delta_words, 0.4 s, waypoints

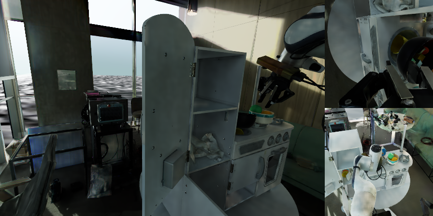R 430 113 649, -14 91 39, -35 -42 84, 36. Camera 743, 1 22 98, 100 -3 0

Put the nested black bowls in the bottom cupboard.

R right 30 up 7 away 84 tipleft 2 close 5
